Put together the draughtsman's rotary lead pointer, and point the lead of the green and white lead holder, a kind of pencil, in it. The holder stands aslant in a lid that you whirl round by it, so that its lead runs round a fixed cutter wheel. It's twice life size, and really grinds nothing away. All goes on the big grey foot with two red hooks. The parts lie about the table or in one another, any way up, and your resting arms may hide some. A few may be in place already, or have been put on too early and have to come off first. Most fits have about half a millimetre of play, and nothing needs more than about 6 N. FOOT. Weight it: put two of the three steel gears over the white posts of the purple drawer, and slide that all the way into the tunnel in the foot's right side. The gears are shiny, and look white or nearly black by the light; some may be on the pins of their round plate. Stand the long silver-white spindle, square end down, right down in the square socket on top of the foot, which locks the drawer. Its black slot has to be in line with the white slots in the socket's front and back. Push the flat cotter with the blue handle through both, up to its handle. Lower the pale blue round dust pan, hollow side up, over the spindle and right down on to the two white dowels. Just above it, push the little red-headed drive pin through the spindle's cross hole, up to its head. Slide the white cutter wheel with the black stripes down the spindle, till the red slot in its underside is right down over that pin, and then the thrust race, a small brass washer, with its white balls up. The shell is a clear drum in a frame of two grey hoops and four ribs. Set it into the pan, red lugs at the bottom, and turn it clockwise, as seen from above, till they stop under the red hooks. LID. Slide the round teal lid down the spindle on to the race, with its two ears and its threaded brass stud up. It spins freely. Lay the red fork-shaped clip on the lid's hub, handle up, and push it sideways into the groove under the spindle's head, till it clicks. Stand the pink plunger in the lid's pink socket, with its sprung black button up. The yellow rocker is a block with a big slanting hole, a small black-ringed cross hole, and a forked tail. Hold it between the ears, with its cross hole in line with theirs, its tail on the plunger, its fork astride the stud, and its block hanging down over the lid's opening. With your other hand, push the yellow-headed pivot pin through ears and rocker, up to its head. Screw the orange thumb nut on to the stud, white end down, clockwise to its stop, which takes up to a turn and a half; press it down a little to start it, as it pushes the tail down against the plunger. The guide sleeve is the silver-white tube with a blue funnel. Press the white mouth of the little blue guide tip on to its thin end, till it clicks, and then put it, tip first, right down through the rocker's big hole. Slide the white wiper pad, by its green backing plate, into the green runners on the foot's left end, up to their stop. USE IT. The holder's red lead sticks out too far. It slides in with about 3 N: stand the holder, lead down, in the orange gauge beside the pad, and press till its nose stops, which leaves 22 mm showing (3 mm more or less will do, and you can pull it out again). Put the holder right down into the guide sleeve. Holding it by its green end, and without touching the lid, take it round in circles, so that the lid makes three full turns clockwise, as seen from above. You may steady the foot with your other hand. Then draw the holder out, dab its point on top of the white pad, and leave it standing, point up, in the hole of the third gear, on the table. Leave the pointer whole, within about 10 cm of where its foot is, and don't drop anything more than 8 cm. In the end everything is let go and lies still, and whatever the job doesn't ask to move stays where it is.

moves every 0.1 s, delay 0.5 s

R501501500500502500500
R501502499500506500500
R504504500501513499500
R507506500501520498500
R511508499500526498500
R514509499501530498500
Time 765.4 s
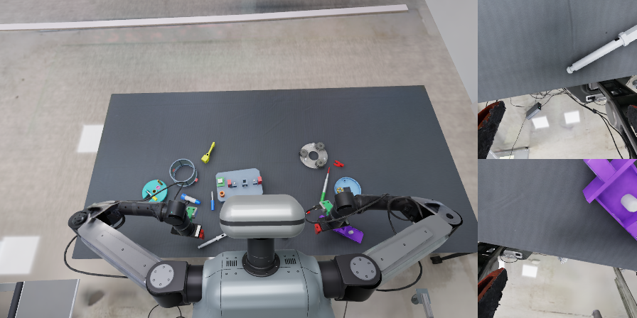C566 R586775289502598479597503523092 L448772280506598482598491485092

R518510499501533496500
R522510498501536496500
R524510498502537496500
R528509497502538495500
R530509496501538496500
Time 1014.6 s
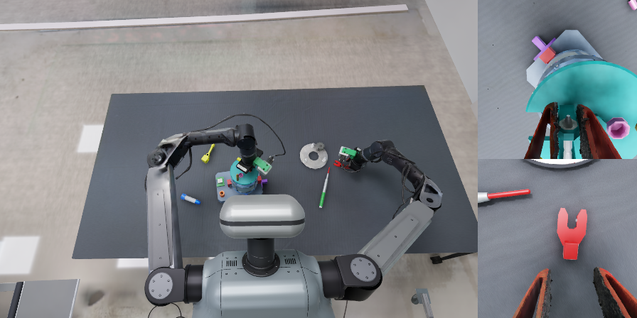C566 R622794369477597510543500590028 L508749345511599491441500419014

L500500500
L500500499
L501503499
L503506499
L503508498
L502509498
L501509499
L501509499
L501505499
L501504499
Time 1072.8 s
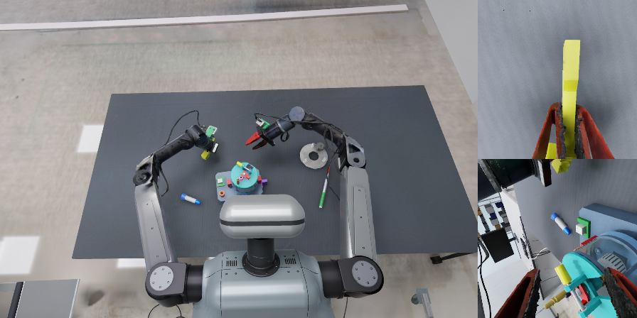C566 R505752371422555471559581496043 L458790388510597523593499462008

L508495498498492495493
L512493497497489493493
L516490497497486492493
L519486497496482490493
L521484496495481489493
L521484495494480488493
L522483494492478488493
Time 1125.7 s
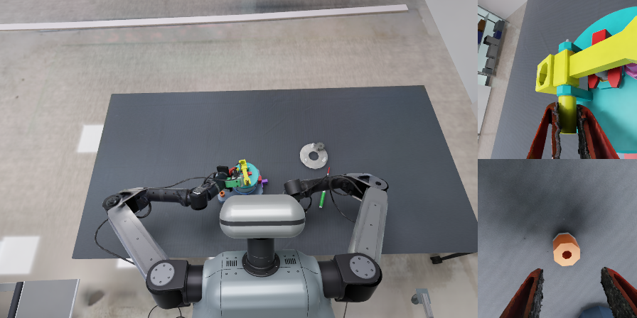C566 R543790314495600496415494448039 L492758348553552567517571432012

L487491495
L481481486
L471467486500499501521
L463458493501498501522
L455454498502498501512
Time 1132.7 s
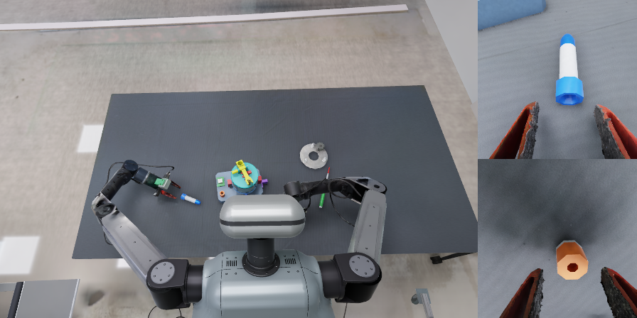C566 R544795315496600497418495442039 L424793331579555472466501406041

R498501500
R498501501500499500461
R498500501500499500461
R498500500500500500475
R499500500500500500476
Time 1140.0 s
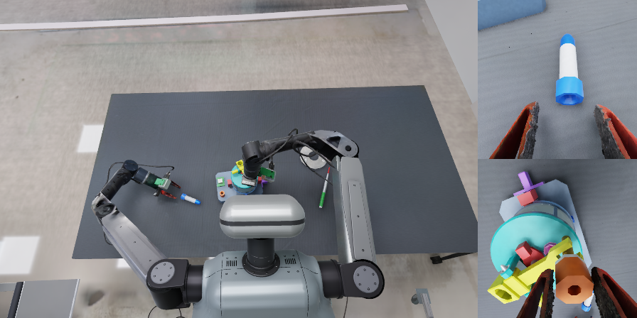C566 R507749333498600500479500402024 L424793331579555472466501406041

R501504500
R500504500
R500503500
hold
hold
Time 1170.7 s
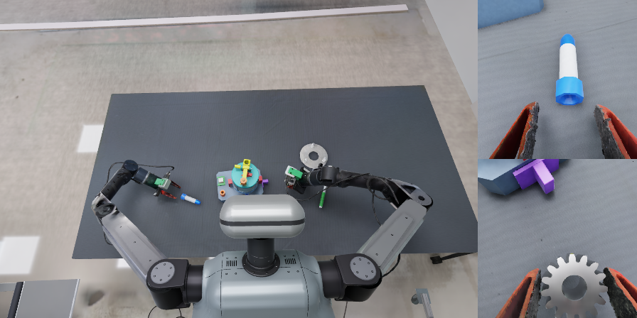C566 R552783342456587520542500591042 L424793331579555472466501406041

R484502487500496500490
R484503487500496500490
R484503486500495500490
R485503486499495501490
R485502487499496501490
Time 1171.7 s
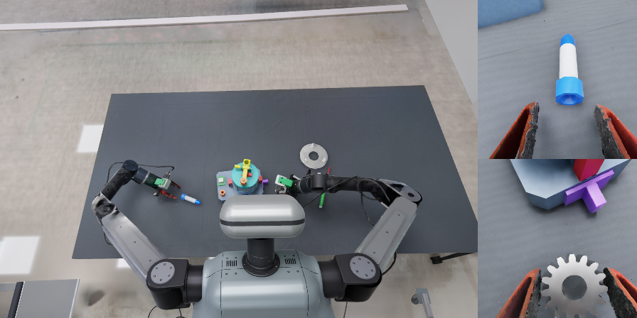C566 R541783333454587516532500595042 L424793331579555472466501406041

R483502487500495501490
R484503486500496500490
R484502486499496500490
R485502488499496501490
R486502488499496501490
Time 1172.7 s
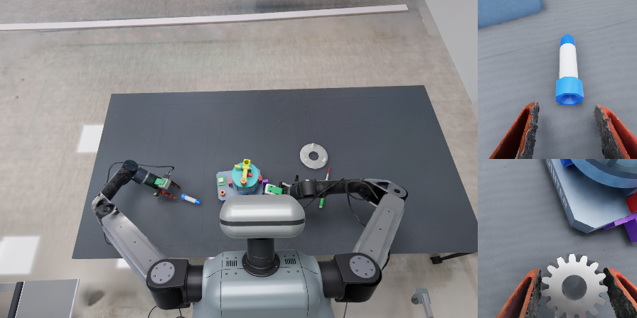C566 R530784324452587511523500597042 L424793331579555472466501406041

R483503487500496500490
R485502487499496501490
R485502487499496501490
R485503488500496501490
R483503487500495501490
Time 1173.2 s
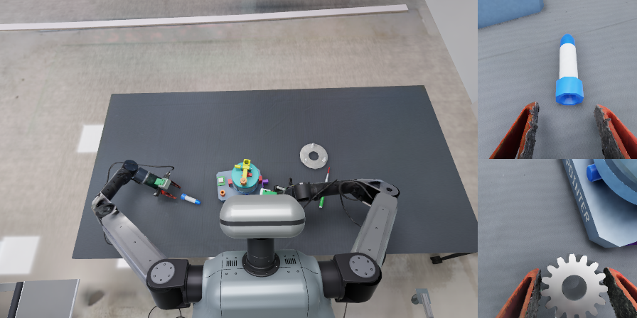C566 R525784320452587509518500598042 L424793331579555472466501406041

R483503486499495500490
R483503487499495500490
R483503487499495501490
R483503487499495501490
R486503489499496500490
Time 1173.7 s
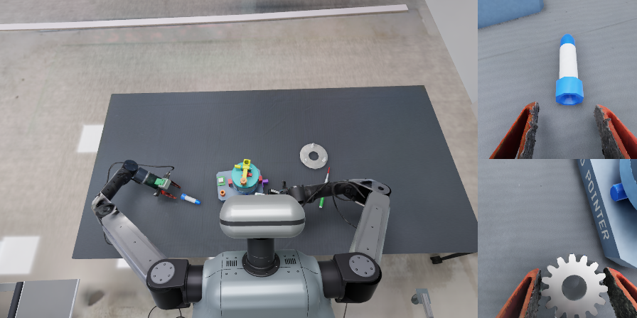C566 R520785316452587507513500599042 L424793331579555472466501406041

R485504489500495500490
R484504489500495500490
R483505488499495501490
R483505489499494501490
R483504488499494501490
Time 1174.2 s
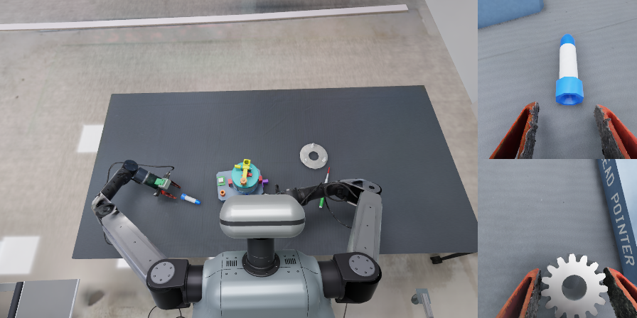C566 R513786311451587503506500600042 L424793331579555472466501406041

R482504488499495500490
R483504488499495500490
R485503489499495501490
R486505491499494501490
R487506493499494500490
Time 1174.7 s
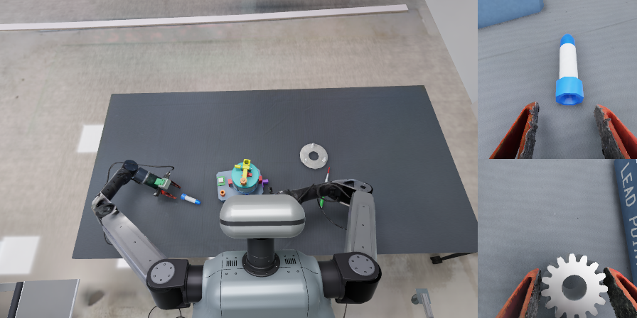C566 R507788308451587500498499600042 L424793331579555472466501406041

R486506493499494500490
R487505493499494501490
R488504493499495501490
R489504493499496501490
R489504493499496500490
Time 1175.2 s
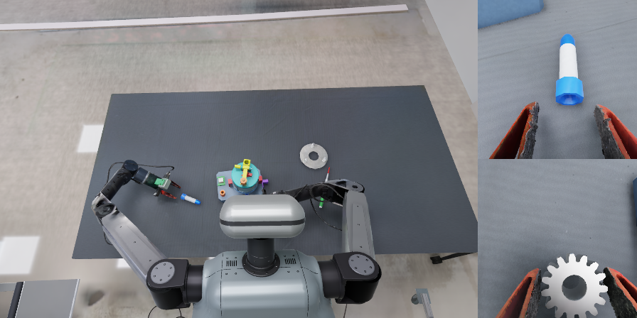C566 R501789305451587496490499599042 L424793331579555472466501406041

R490504493499496500490
R491503494499496501490
R493503494499497501490
R495503496499498500490
R495504497499497500490
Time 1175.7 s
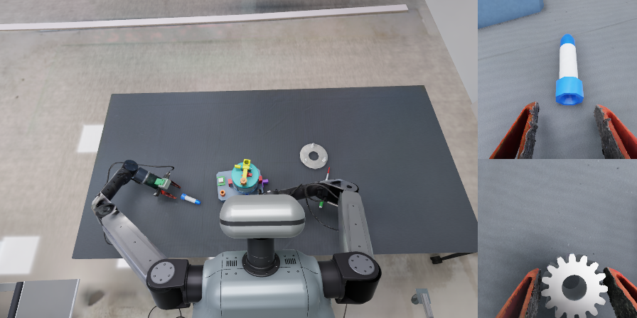C566 R498792305452587492482499598042 L424793331579555472466501406042

R495504498499497500490
R495503498499497501490
R495502497499497501490
R496502498
R495502498499498500490
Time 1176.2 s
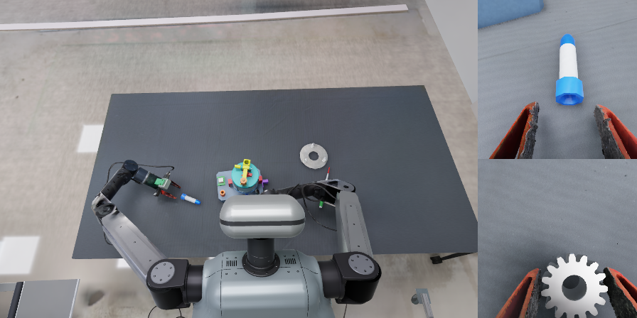C566 R496793304452587490478499598042 L424793331579555472466501406042

R496502498500497500490
R495501498500497501490
R496502498
R496502498499498500490
R496502498
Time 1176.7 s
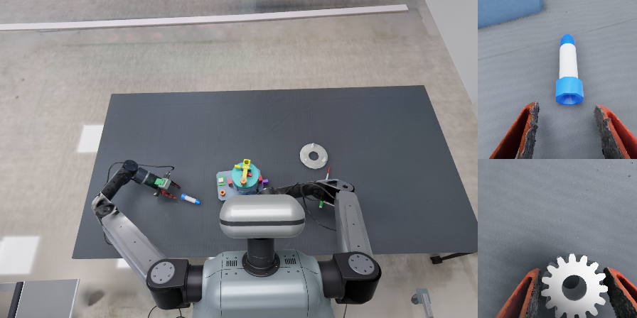C566 R495794305453587488474500597042 L424793331579555472466501406042

R495502498499497501490
R495502498499497501490
R496502498
R496501498500498500490
R496500497
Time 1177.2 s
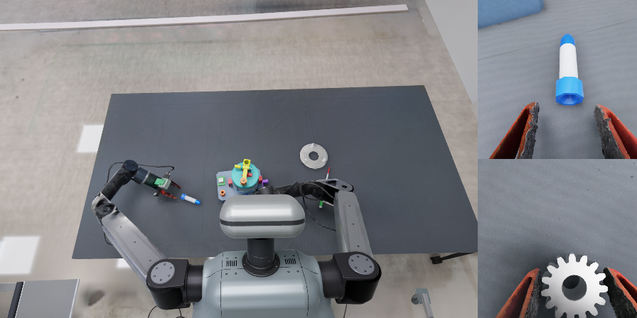C566 R494795305454587486471500596042 L424793331579555472466501406042

R496499496
R497500496
R498500496
R498500497
R499500498
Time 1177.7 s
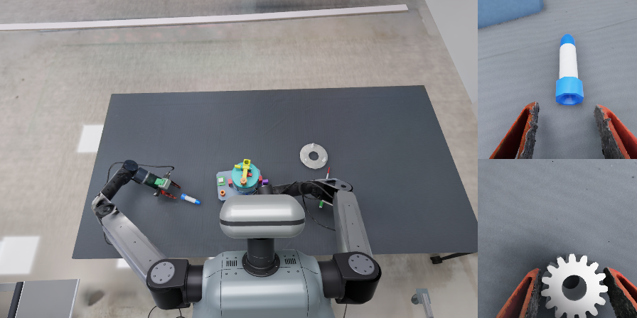C566 R494796306454587485469500595042 L424793331579555472466501406042

R499501498
hold
hold
hold
R501502501
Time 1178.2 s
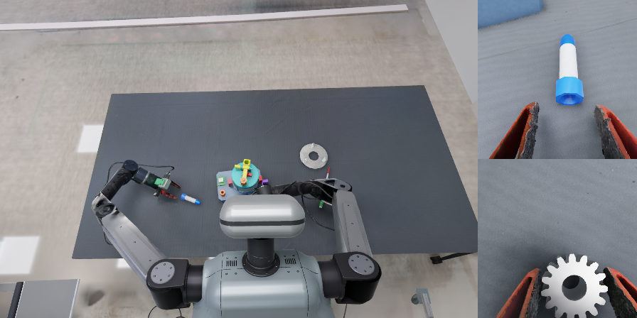C566 R493796306454587484468500595042 L424793331579555472466501406042

R501504500
R501505500
R501505500
R501505501
R501504501
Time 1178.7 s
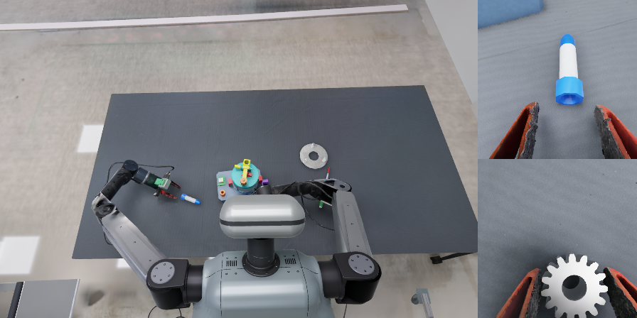C566 R493796305454587484468500595042 L424793331579555472466501406042

R501504500
R501503501
R501503501
R501502501
R501503501
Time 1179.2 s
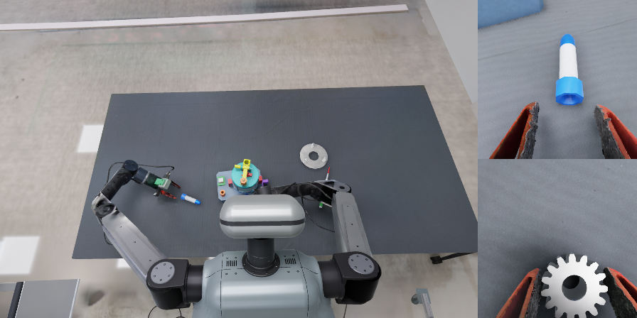C566 R493798305454587484467501595042 L424793331579555472466501406042

R501503501
R501503501
R501503501
R501504501
R501504501
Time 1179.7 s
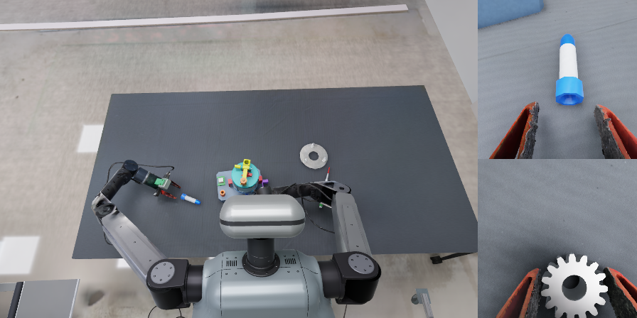C566 R493799305454587483467501594042 L424793331579555472466501406042

R501504500
R501505501
R502505500
R502504500
R502504500
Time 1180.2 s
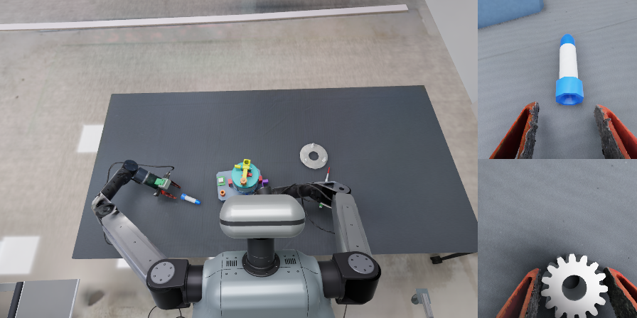C566 R493800305454587484467500594042 L424793331579555472466501406042

R502504500
R502504500
R502504500
R502504500
R502504500
R501502500
R500499500
R501500500500501499514
R501500500500500500510
R501500500500500500508
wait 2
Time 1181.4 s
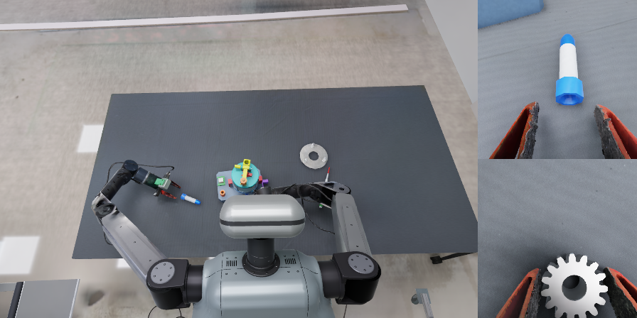C566 R493800305453587484467500594042 L424793331579555472466501406042

hold
R507485500
R513471500
R523458505
R532453509
R539455515502501499478
R542458520502501499478
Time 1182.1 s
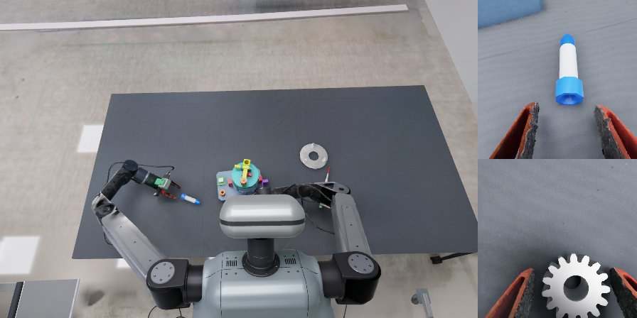C566 R493800304453587484467500594051 L424793331579555472466501406042

R528475517502501499488
R513490513503502500500
R503498504
hold
R503500501501499500500
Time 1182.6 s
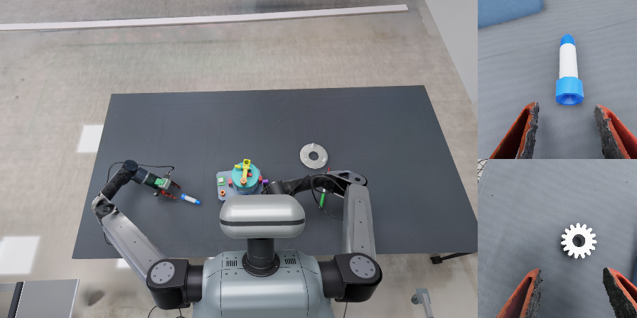C566 R504780304453586481466502594036 L424793331579555472466501406042

R509504504504497499500
R518510508508496498500
R528516512511494496500
R538520513514492494500
R547522515516490492500
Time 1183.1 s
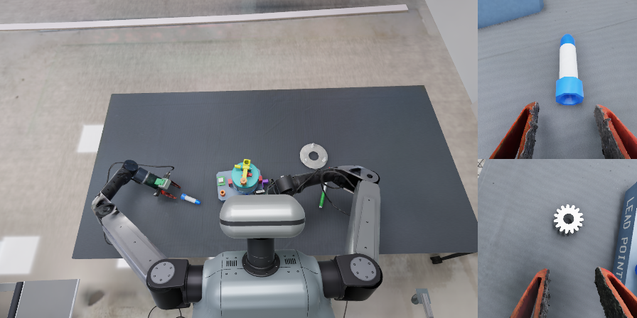C566 R509776308453587484468500595030 L424793331579555472466501406042

R554523514516489490500
R561523514517489488500
R566522512517487486500
R570519509516487483500
R572516506515488481500
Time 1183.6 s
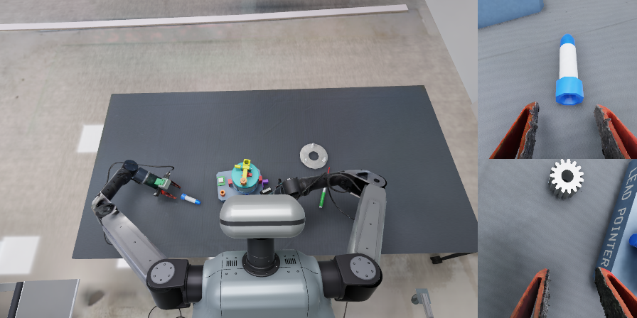C566 R518781314458591494457485589030 L424793331579555472466501406042

R572512502513487480500
R571508499511488480500
R567504497509489480500
R562501495507490481500
R553498493505492483500
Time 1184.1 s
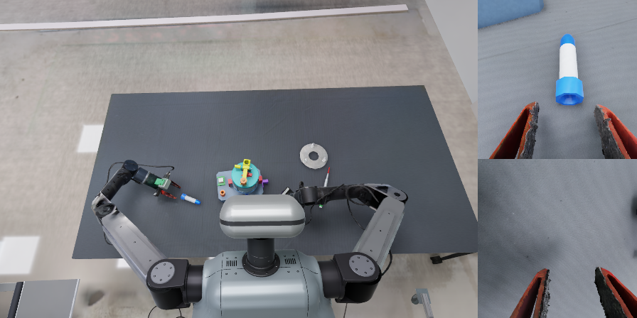C566 R549791323479596520427471562030 L424793331579555472466501406042

R544497493503494485500
R533497494502496489500
R520498496501498494500
R510499497
R503500498
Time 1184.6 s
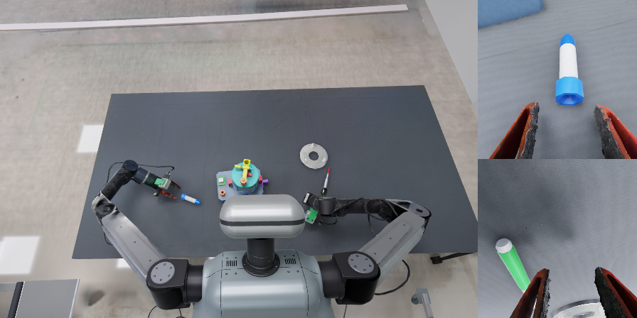C566 R579793325504593537408489537030 L424793331579555472466501406042

hold
hold
hold
hold
L504504498
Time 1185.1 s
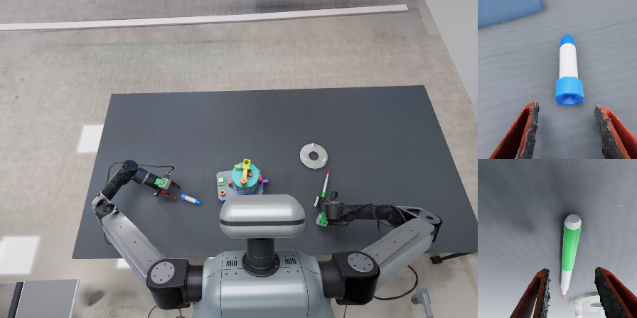C566 R591792323514591540405501532030 L424793331579555472466501406042

L508508495
L511510493
L511509493499500499500
L507507495
L508507496
L511506496
L512506495
L508504496
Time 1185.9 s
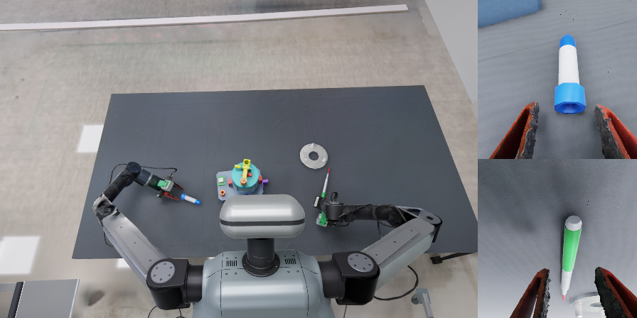C566 R591792323514591540405501532030 L427796330579554471465501406042

L503502498
hold
L501501500500500500460
L501501500500500500460
L501501500500500500473
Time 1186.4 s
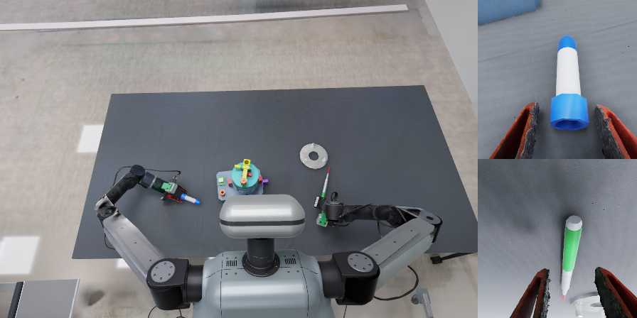C566 R591792323514591540405501532030 L431799328579554472466501406042

L501501500500500500475
L501501500500500500475
L501501500500500500475
L501493500
L500485500
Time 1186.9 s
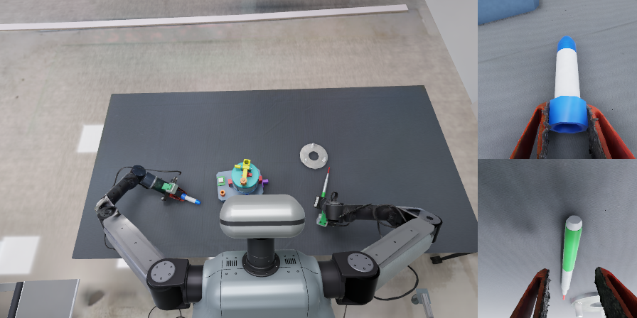C566 R591792323514591540405501532030 L431799328579554471466501406026

L499475499
L495468501
L494478501
L495491501
L497497500
L499497500
L498497500
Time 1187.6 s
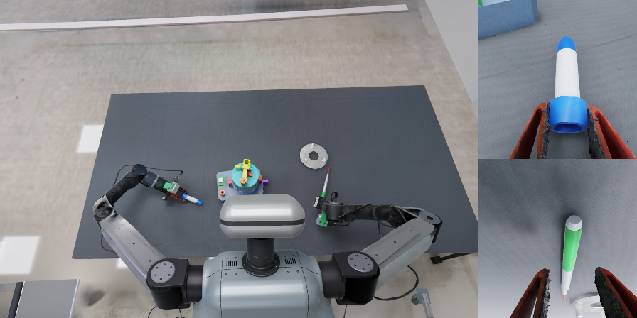C566 R591792323514591540405501532030 L434795327579553470465500406026

L498498500
L498499499
L499499500
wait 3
L506496504503503500490
L521484516511511499490
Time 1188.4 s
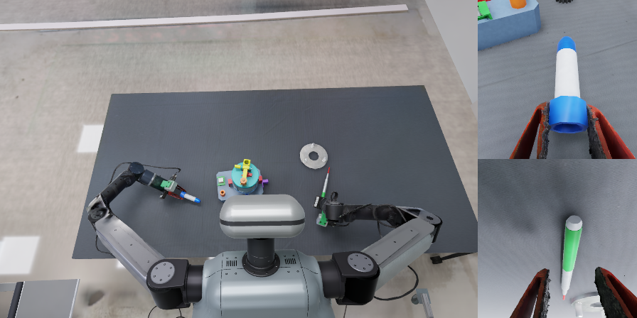C566 R591792323514591540405501532030 L432790328579554471465500406026

L542467532521521499490
L564449545530531499490
L581434548538539500490
L587421546544543502490
L588411539548546505490
L586407530550546507490
L582409518548544509490
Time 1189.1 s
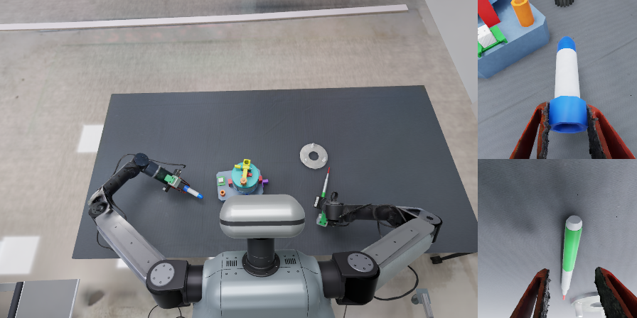C566 R591792323514591540405501532030 L440782336573561468449518416026

L574418506544540510490
L563431497538534510490
L548448493529525509490
L531470494517515506490
L515489497507507502490
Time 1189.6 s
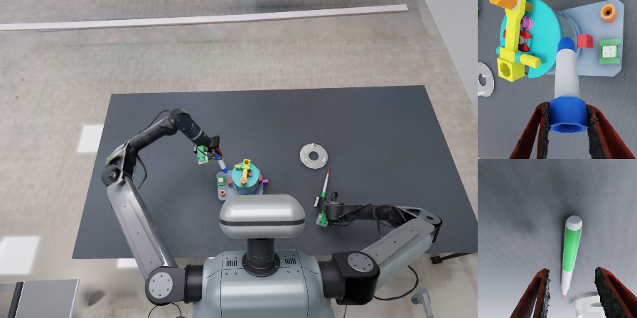C566 R591792323514591540405501532030 L478740358543589486410544505026

L504500500
hold
hold
hold
hold
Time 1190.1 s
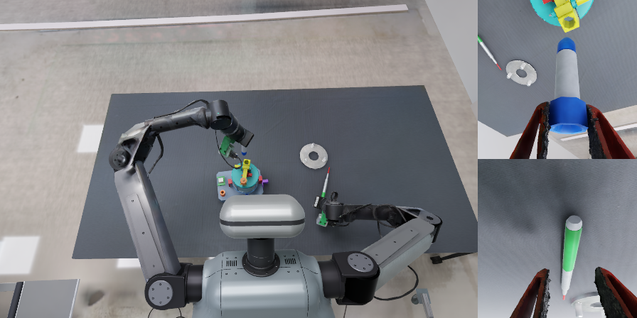C566 R591792323514591540405501532030 L502712358529594518421513559026

hold
L503520504500499500490
L511558508
L514571504
L510541497497501500490
L506505497
L502493502
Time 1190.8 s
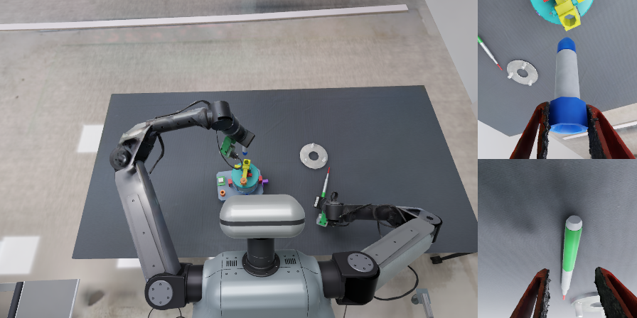C566 R591792323514591540405501532030 L503713359529594519421512561026

L501498501
hold
hold
hold
hold
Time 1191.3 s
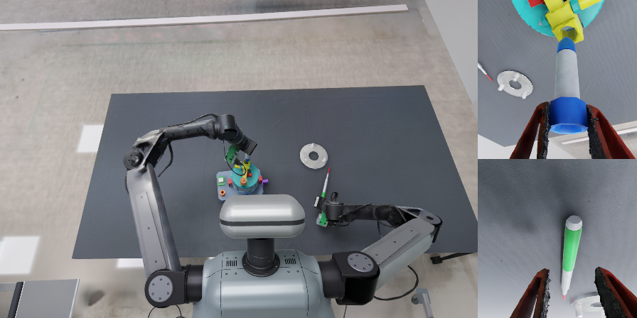C566 R591792323514591540405501532030 L505733361529594518421513560026

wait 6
L500501499
L498504500499501501490
L496507501
L495509500
L496511499
L497512498
L498512496
L497512496
L497512497
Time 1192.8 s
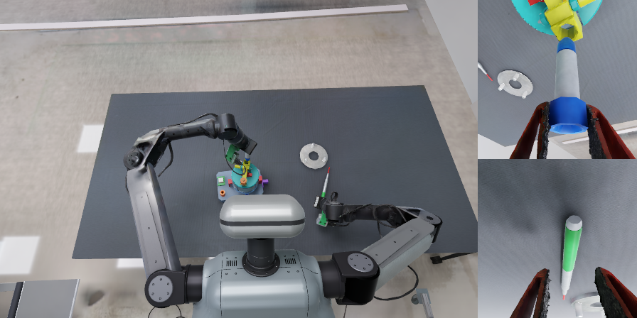C566 R591792323514591540405501532030 L505733361529594517421513560026

L497512497
L497512497
L497512497
L498511497
L498511497
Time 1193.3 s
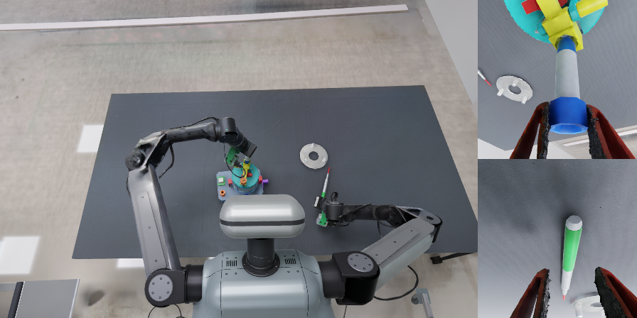C566 R591792323514591540405501532030 L505737360528594517422513561026

L498512497
L498512497
L498511497
L498507498
L498507498
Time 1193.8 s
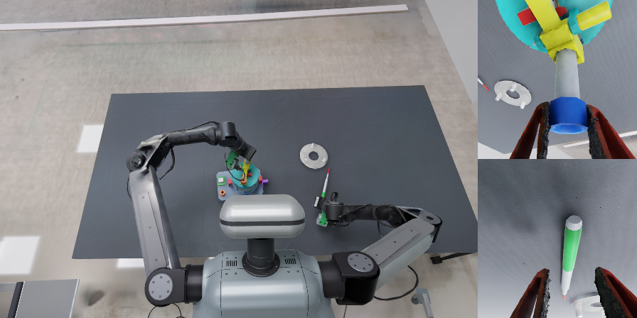C566 R591792323514591540405501532030 L505742359528594517422512561026

L498508498
L498509498
L498507498
L498507498
L498507498
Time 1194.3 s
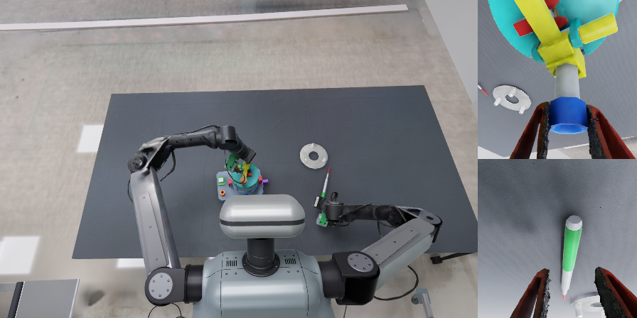C566 R591792323514591540405501532030 L505746358528594517422513561026

L498507498
L498506498
L498505498
L498505498
L498505498
